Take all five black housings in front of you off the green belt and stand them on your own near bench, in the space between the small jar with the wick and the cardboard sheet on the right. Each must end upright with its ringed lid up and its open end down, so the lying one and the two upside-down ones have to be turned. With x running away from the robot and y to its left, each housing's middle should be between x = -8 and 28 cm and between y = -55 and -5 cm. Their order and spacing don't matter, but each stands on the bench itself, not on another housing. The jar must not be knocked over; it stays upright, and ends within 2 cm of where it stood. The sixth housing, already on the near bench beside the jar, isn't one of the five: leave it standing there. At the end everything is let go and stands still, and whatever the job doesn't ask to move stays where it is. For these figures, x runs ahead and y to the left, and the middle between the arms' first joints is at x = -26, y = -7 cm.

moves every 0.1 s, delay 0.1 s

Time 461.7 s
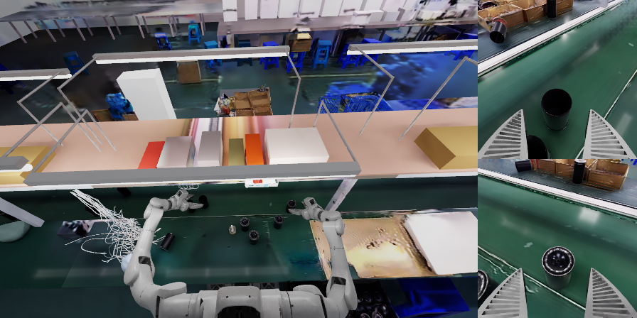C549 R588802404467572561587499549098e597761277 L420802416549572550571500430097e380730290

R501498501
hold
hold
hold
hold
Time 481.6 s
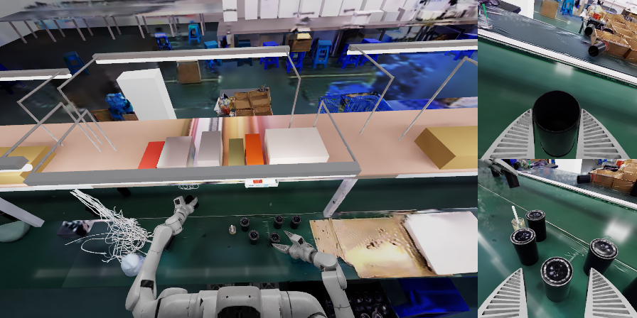C549 R552799349448563557574500568098e588755220 L409801416500564577595476520072e382745270

L513488498499500490490
L511490499499500492490
L505494500500500496490e504505499
L504495499500500497490e503505499
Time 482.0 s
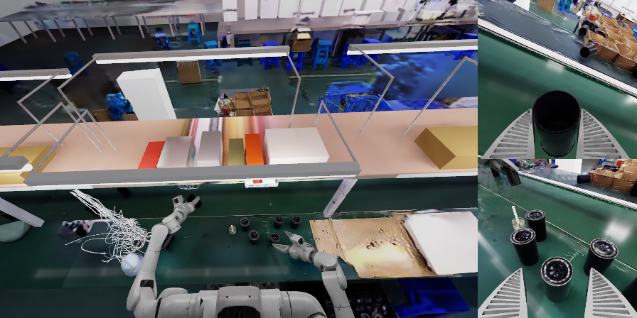C549 R552799349448563557573500568098e588755220 L414796415508564576591464520072e382746270

L506494499500500496490
L505494499500500496490
L504495499500500496490
L504496499499500497490
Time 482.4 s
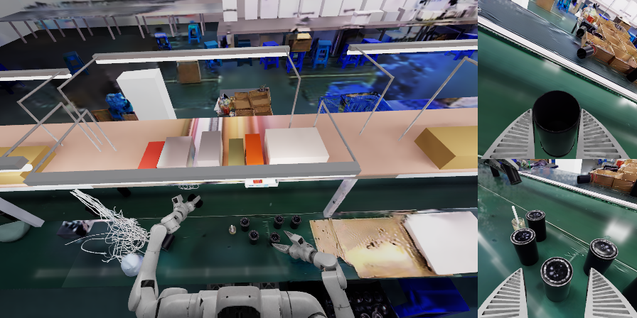C549 R552799349448563557573500568098e588755220 L416794415511564576589460520072e383747270

L503496499499500497490
L503495500500500497490
L502496500
L501498500
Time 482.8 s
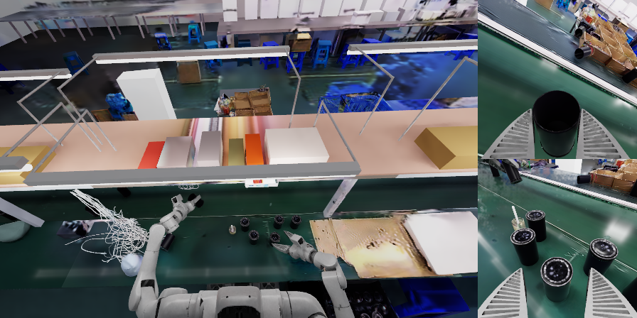C549 R552799349448563557573500568098e588756220 L417793415514564576588456520072e383747270

L500499500
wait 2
R494497506500500504500 L510497498499500494490
R487494512500500508500 L519495497499500488490
R482492518500501512500 L526495496499500484490
